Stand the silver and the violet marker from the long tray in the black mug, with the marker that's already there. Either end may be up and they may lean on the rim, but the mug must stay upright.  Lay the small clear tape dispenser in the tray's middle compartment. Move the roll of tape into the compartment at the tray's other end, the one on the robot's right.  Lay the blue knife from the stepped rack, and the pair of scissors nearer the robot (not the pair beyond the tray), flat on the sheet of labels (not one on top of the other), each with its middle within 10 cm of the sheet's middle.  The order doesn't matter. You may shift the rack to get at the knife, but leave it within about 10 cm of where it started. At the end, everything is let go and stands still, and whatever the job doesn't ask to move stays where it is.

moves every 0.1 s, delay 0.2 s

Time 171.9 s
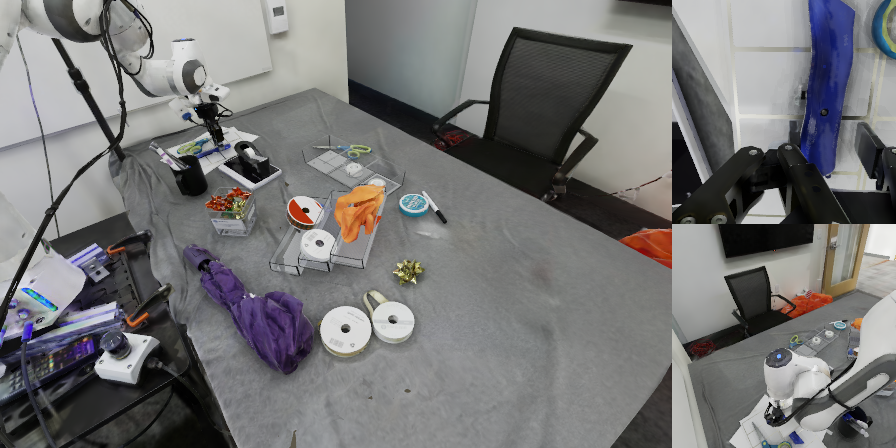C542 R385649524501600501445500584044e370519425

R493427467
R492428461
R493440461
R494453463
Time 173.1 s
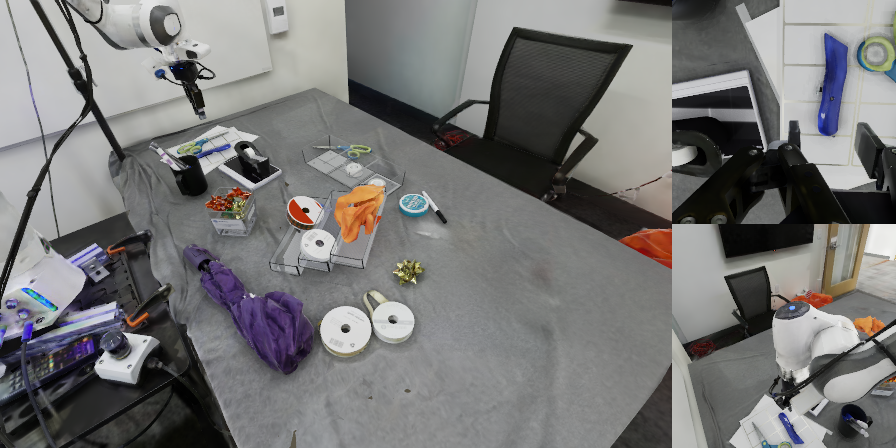C542 R383616513501600499445501583044e366495409

R500499503
R500501503
R500501502
R501501502
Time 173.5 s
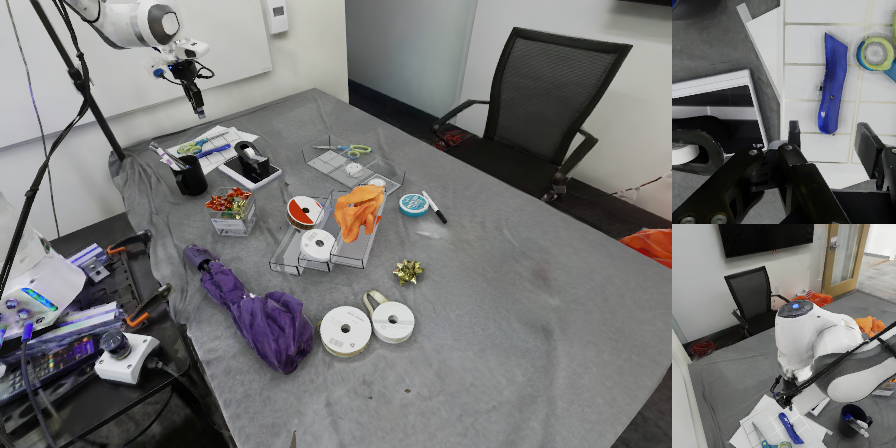C542 R383615512501600500445501583044e365494408

R501501502
R501501502
R500501502
R500501502
R500501502
R500501502
R500501502
R500501502
R500501502
R500501502
R500501502
R500501502
R500501502
R500501502
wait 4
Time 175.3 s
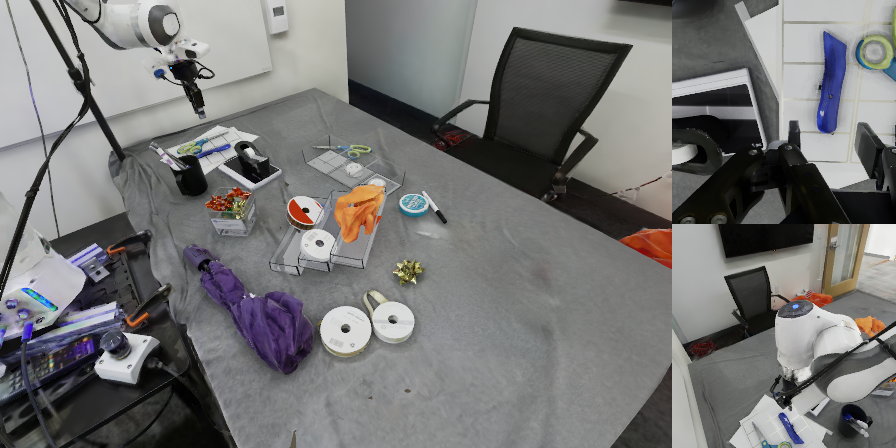C542 R383616513501600501445500583044e366495408

hold
hold
hold
hold
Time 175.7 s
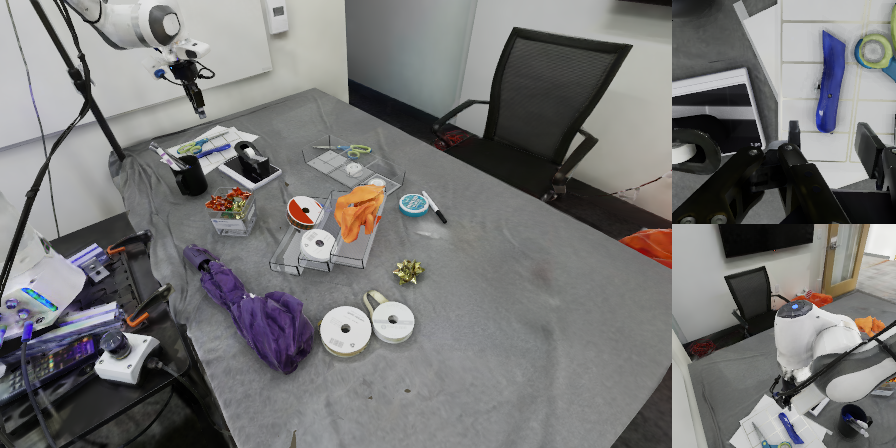C542 R383616513501600501445500583044e366495408

hold
hold
hold
hold
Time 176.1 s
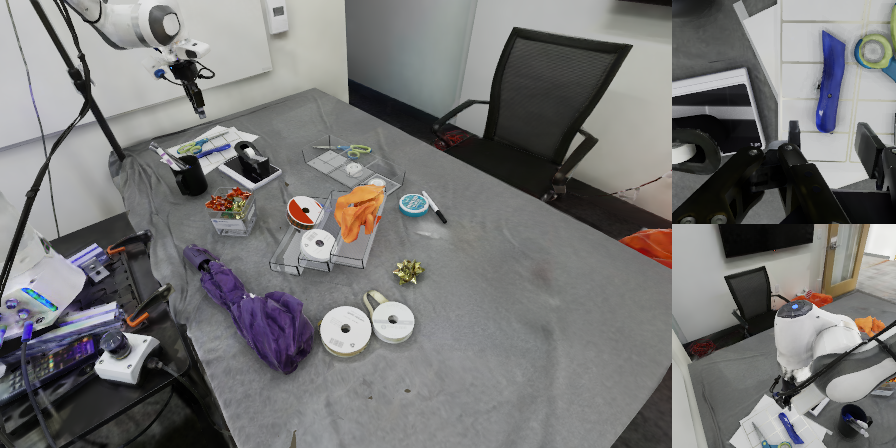C542 R383616513501600501445500583044e366495408

done
